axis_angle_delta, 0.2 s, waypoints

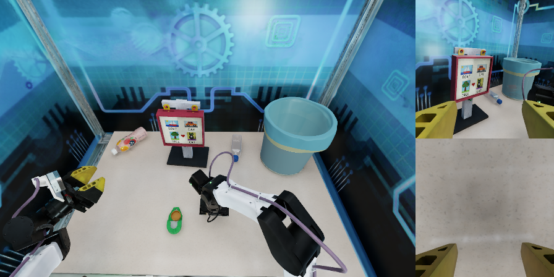R 298 -72 44, 20 -3 -98, -3 -100 2, 54. L 275 276 318, 73 -65 22, -68 -73 12, 57. Camera -42 -63 807, 69 3 -72, 2 -100 -1

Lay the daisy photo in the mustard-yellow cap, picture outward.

right position: -0.1 -3.6 1.3; rotation: 0.24 0.71 0.67 3.5; gripper: 6.0
left gripper: 5.8
